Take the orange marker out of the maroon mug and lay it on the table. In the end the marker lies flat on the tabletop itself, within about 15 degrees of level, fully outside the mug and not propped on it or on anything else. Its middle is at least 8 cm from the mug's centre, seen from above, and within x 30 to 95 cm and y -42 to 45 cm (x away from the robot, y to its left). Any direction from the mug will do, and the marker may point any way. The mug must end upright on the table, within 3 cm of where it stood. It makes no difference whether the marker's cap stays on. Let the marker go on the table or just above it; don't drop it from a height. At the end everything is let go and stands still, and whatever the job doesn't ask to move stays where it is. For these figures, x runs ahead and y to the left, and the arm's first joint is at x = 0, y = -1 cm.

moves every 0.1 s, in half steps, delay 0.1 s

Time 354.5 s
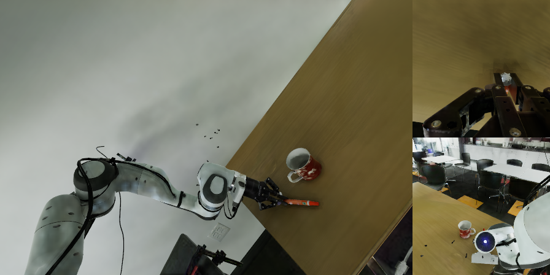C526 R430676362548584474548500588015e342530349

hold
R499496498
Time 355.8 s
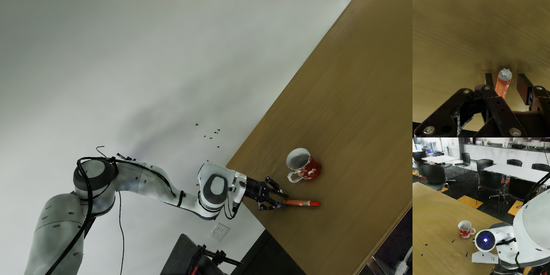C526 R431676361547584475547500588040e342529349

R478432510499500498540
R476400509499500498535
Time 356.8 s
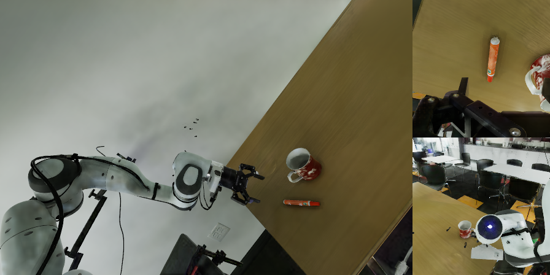C526 R424652365547585477547498589089e334508342

R509492496494502496500
R507492501
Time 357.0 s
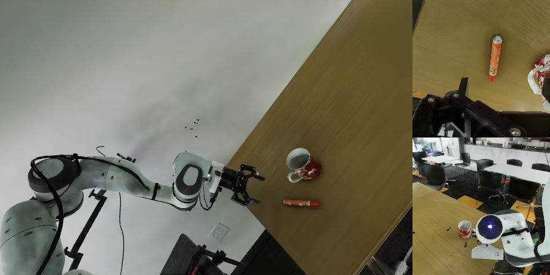C526 R424652364547585476547499588089e334507342

R507494506
R505496506
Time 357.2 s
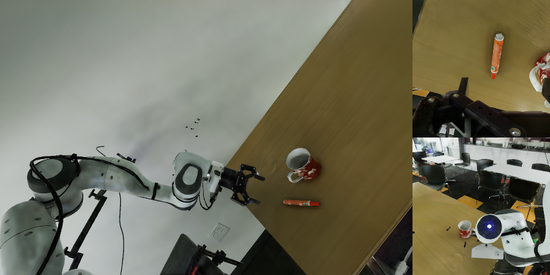C526 R424651363547585475547500588089e333507342

R505500506
R504502505
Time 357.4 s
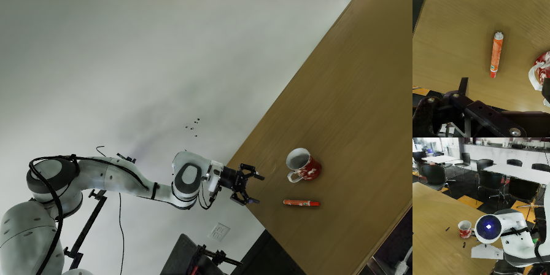C526 R424650364547584474547500588089e333507342

R503504503
R503504503
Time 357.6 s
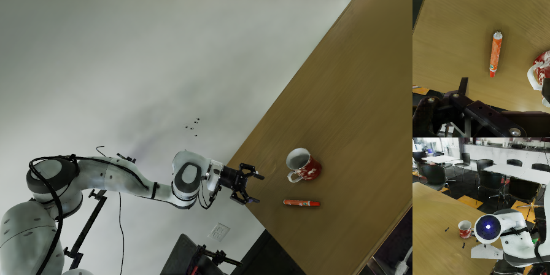C526 R424650364547584474547501588089e333507342

R504504500
R504504500
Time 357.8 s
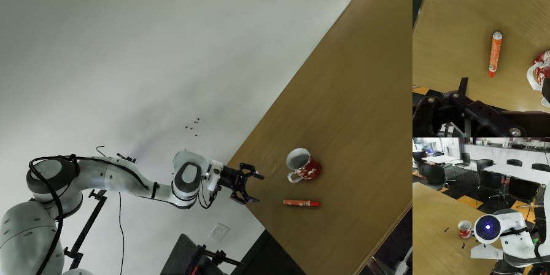C526 R424650364548584474547501588089e333507342

R504504498
R503504501
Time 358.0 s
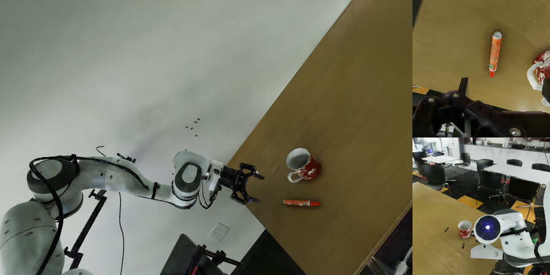C526 R424650364548584474547500588089e333508342

hold
hold
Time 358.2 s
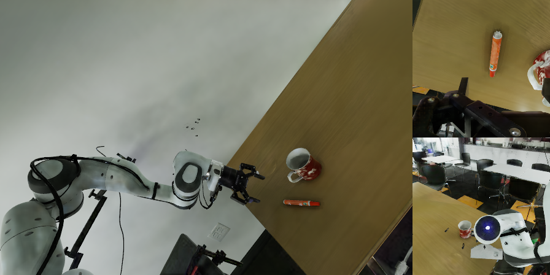C526 R425651364548584474547500588089e332508342

hold
hold
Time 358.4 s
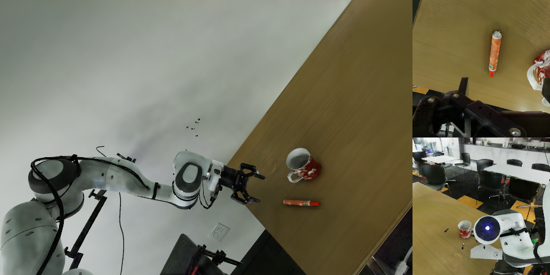C526 R425651364548584474547500588089e332508342

hold
hold
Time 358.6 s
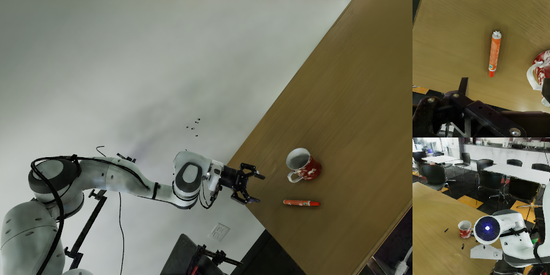C526 R425651364548584474547500588089e332508342

hold
hold
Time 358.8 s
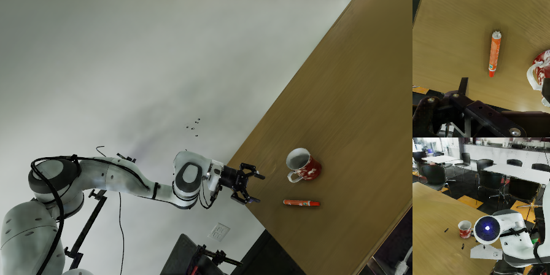C526 R425651364548584474547500588089e332508342

hold
hold
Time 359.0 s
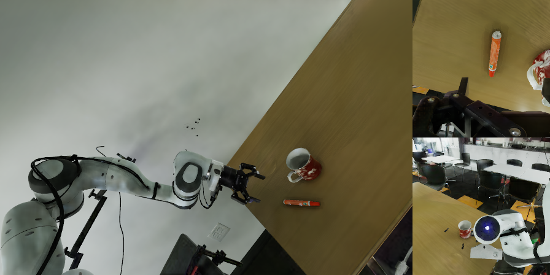C526 R425651364548584474547500588089e333508342

hold
hold
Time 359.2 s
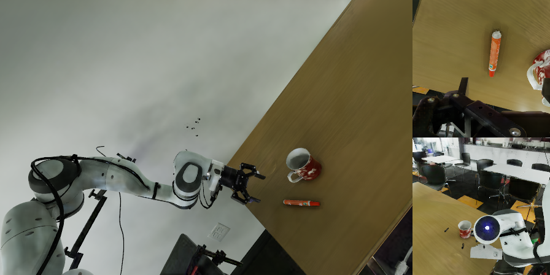C526 R425651364548584474548500588089e333508342

hold
hold
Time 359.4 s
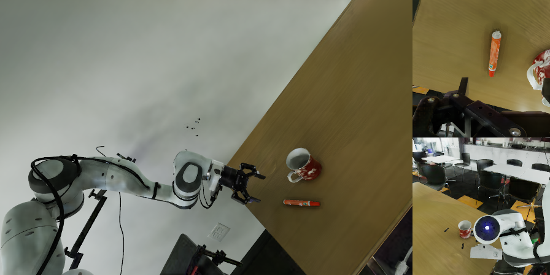C526 R425651364548584474548500588089e333508342

done
